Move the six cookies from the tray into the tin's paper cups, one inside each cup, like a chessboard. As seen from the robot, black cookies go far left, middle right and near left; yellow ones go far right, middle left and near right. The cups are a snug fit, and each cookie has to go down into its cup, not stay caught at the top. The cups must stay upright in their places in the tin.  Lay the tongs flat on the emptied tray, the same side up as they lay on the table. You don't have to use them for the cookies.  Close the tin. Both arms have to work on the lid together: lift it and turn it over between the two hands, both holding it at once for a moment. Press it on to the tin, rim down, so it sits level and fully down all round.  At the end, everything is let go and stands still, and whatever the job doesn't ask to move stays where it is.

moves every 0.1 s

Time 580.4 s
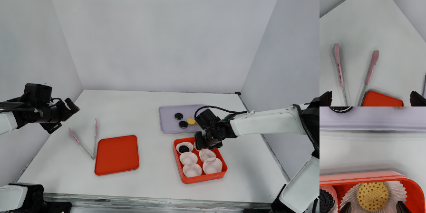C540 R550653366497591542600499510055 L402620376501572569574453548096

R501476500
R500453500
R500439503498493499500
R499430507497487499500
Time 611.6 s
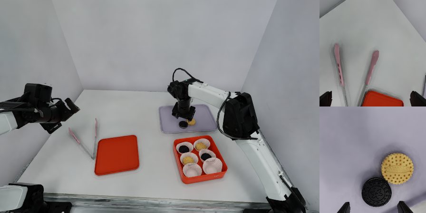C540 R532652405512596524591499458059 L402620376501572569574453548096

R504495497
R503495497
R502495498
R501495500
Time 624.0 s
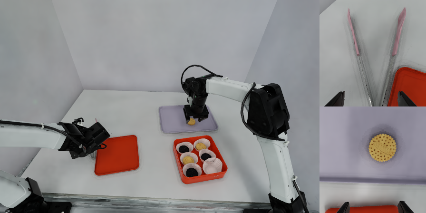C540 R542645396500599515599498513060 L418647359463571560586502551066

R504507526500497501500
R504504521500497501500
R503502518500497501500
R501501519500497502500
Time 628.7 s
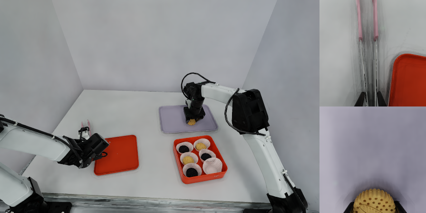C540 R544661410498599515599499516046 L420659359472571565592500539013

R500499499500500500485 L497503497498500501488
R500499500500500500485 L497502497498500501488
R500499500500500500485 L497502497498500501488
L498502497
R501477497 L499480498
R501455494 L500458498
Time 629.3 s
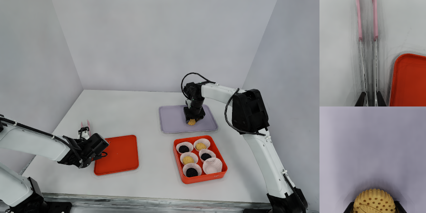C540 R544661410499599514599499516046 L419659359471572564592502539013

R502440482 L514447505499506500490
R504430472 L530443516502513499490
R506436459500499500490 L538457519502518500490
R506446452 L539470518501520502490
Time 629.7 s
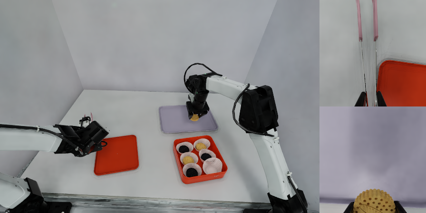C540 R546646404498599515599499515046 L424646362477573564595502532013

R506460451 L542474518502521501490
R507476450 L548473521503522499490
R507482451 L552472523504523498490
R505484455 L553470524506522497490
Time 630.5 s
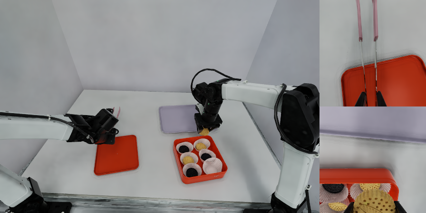C540 R550640372500600509598498517046 L444642369498577564600507495013

R503496460504500502490 L561472529508522493490
R503496459504500502490 L562474529508522493490
R503497459504500501490 L563474529508523492490
R504498459504501501490 L564473529509523492490
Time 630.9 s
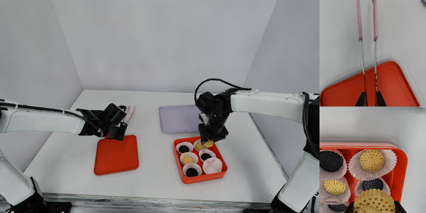C540 R552641357499600510598499519046 L456642375510579561597506476013

R505499460504501501490 L564472528509523491490
R507500459503501501490 L564471529509522491490
R507500460503502501490 L564471529509522491490
R507500459503502500490 L563470529509522490490
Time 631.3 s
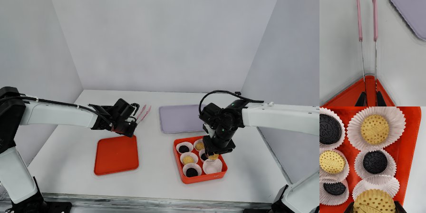C540 R554642343498600510598500519046 L469643380522579557591504459013

R505500473503502500490 L564472529509523490490
R503499487503502500490 L565473529509524490490
R503498499502502499490 L563473528509523491490
R503499502502502499490 L562476528509522491490
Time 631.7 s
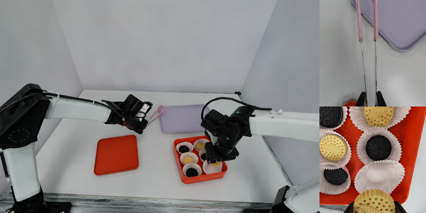C540 R554641338498599511598500519046 L483645385534579551581503442013

R503499502 L561479528508522491490
R503499502 L560482527508522491490
R503499502 L559486526507522491490
R502499501 L557488524507522492490
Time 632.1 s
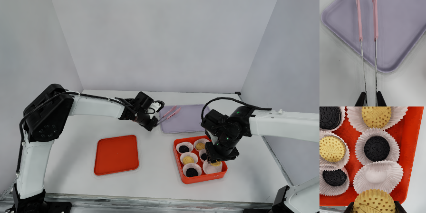C540 R554641338499599512598499518046 L496648392544578543569501428013

L555488523507521492490
L544484517506517492490
L539482514506515492490
L534480513506513493490
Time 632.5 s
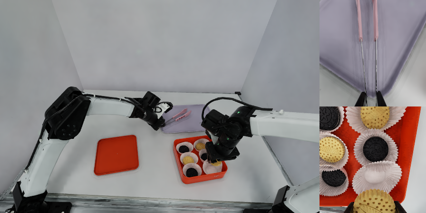C540 R555641338499599513598499518046 L506652396551578536559499419013

L535479515506512492490
L533480513506511493490
L528480511505510493490
L525479509505509493490
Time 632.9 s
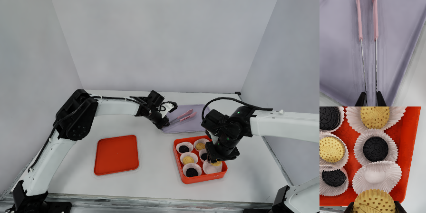C540 R555641338499599513598499518046 L511654398554578532552499415013

L524478509505508493490
L523478509505508493490
L523479509505507493490
L523479508505507493490
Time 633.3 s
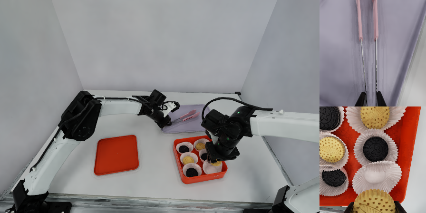C540 R555641338499599513598499518046 L514654399556577530549499413013

L519479507505506493490
L517479505505505493490
L515478504505504494490
L514478504505504494490
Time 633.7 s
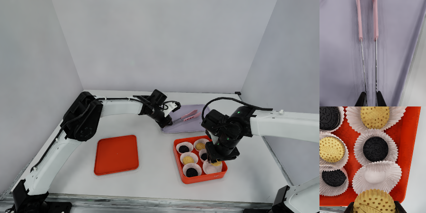C540 R555641338499599513598499518046 L515655400557577529547499412013

L514478504505504494490
L514478504505504494490
L514479504504503494490
L512482504504502494490
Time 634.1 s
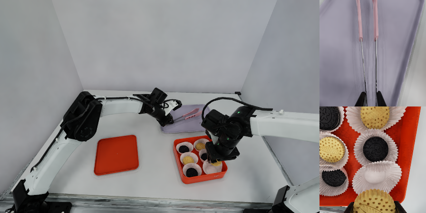C540 R555641338499599513598499518046 L517651401559575529545499411013

L508488503503501496490
L505495501502501497490
L503496501
L502497501
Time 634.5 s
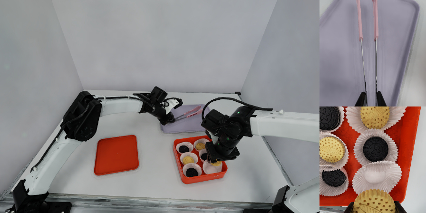C540 R555641338499599513598499518046 L519650401562573530544499410013

L501498500
hold
hold
L498502499
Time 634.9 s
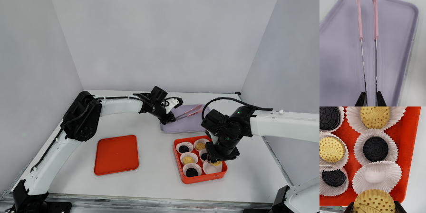C540 R555641338499599513598499518046 L519649402562572530544500410013

L498502499
L498501499
hold
hold
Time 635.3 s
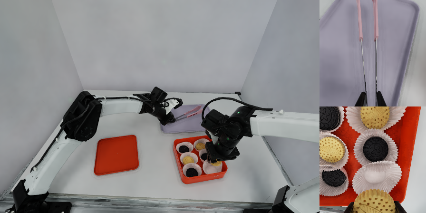C540 R555641338499599513598499518046 L519650401562573530544499410013

hold
L500497500
L500498500
R502514501 L500505500500502500490
R504527502 L500512499500504500490
R504531502 L501518499500504500490
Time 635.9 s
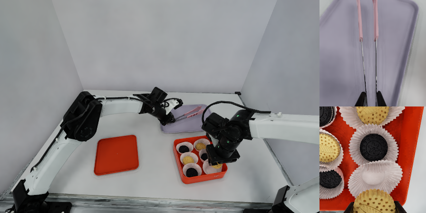C540 R556646337500599511598498518046 L519650401562572529543500410013

R500527506 L501523498500504500490
R495519509 L501525500500503500490
R494516508502500502490 L500527501
R496513507 L500526501
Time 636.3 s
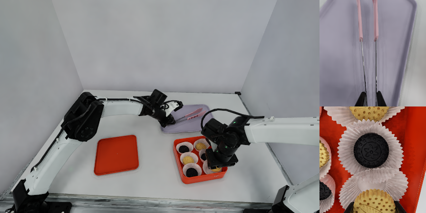C540 R557652337500599512598498517046 L519653400564572528540500409013

R497511505 L499525501
R497507505 L499520501
R498505504 L499517501
R499504503 L499515501
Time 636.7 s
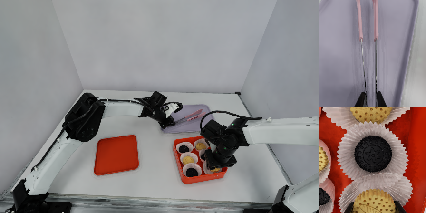C540 R556653338499599513599499517046 L520655400564572528540500408013

R500503503 L499516501
R500503502 L498516501
R500503502 L498516501
R500503502 L498515500
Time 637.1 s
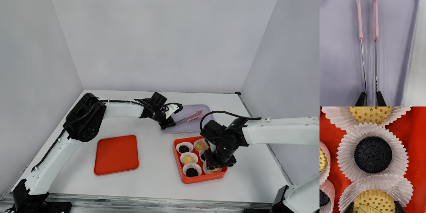C540 R556654338499599513599499517046 L520657400564572528540500408013

R500502502 L498510501
R500501501500500500514 L499503501499500501531
R500500500500499500510 L498502500499500501531
R500500500500499500508 L498502500499500501527
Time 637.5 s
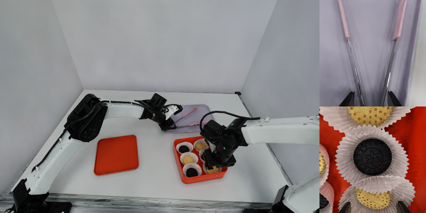C540 R556654339499599513599499517056 L519659401564572527539500408041

hold
hold
hold
hold
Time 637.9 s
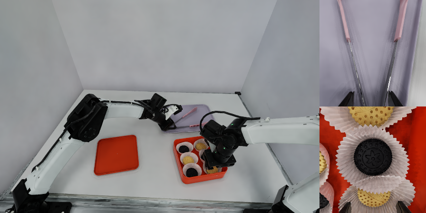C540 R556654339499599513598499518055 L519659401564572527539500408042

R500476500 L490478495
R500452500 L480457490501499499500
R491438503502500501500 L466442482504497494500
R482433507504500502500 L456426476508496488500
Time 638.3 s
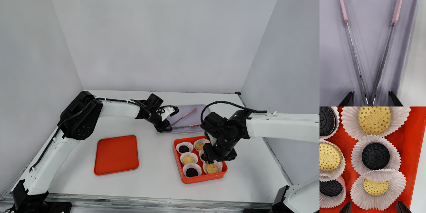C540 R553643341496599515598501518055 L511657395561576525541497409042

R489456500 L471429486510496486500
R484479497500501497500 L482434493513496483500
R478495498500502495500 L486446495512496483500
R465498503502502496500 L476459484509496485500
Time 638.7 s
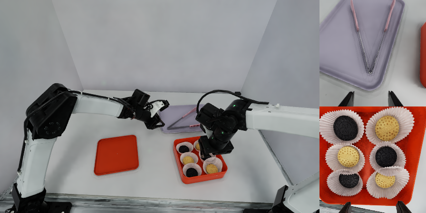C540 R547637341496599515598501520055 L502644390567567532543500410042

R469495507504502498500 L480461489508496487500
R468492510506504500478 L481451492510495485500
R465491512507504501478 L480448491511495483500
R456491514508504501486 L472453483510495483500
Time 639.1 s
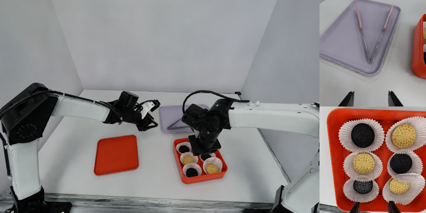C540 R537637343498599517598499520034 L493638385570561537546501411042

R463493511507503501500 L478459488509496485500
R464493512507503501491 L478459490510496485500
R463493513507504502491 L477461488510496485500
R455491515508503502493 L468465481509495485500
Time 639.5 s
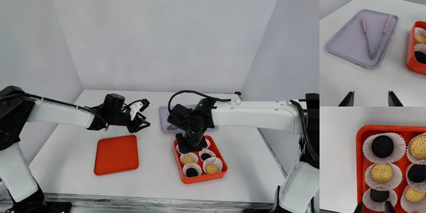C540 R525637346497598520598499520026 L484632380574552543549502413042

R463493510507502501500 L475466485508496486500
R465497510507503501500 L476463486509496485500
R465499511507503501500 L475464485510496484500
R458501513508503501500 L467469479509495484500
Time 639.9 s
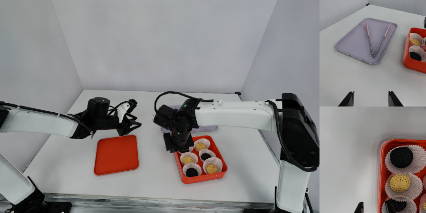C540 R516638348496597523598499520025 L477627376576544547552502414042

R465500510507502501500 L473470483508496486500
R465502509507502501500 L474467484509496486500
R465502510507503502500 L473468483509497486500
R457503513508503502500 L466472478509496485500
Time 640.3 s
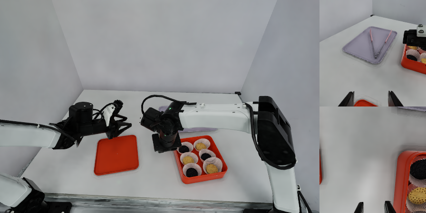C540 R503642351496596527598499521025 L466622370578533553556502417042

R465503509507503501500 L473475482507497487500
R466504508507502501500 L474474481508497487500
R466504508507502501500 L472474480508498487500
R462504511508503501500 L466477476507497487500
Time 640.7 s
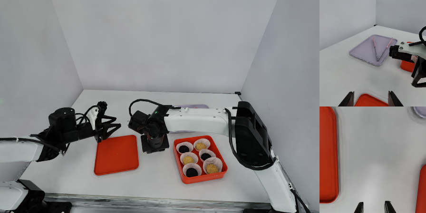C540 R492646354494595530598500521025 L456616365578522558559502419042

R468504508507503500500 L472479480506498488500
R475504505506502499500 L479481482505499489500
R481501503505502498500 L483487484503499491500
R482497504505502499500 L482492484502499492500
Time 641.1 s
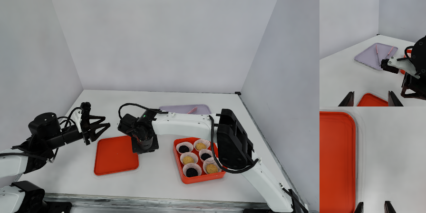C540 R483650356493594533598500521025 L449611361578512561561502421042

R484498504505502499500 L484492485502499493500
R489499501505502498500 L487496488501500494500
R492498500504502498500 L490501489499500495500
R492497500504502499500 L492504491497500496500
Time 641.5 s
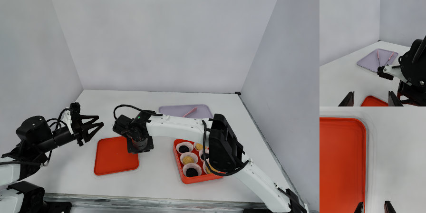C540 R478652357493593535598500521025 L444607358578504563563503422042

R492496500504502499500 L492503491498500496500
R493496500504502499500 L492503492498500496500
R492496500504502499500 L492505492497499496500
R495496498504502498500 L494506493497499496500
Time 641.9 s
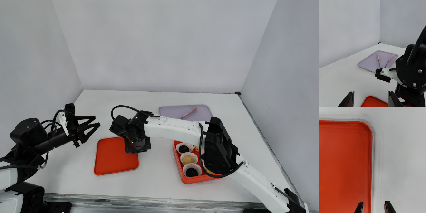C540 R475652358492593536598500521025 L442606356578501563563503422042

R498495498503502498500 L497506494497500497500
R501494497503502498500 L498507497496500498500
R502494498503502498500 L499507498496499498500
R501493498503502499500 L499507499496499498500
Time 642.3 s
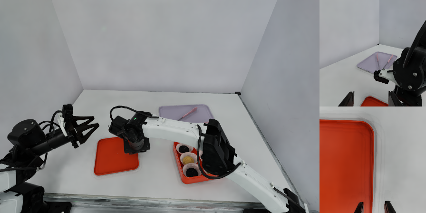C540 R475653358493593536598499521025 L441605355578500562562503422042

R500493498503502499500 L499507499496499498500
R500494498503502500500 L499507500497499499500
R500495499 L499504500
hold
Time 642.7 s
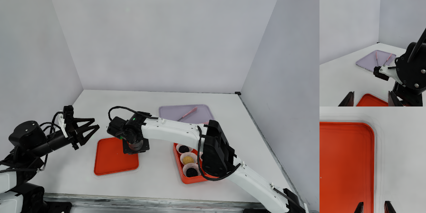C540 R474651357494592539598499519025 L441607355578502562562499422042

R502499501
R502500501
hold
hold
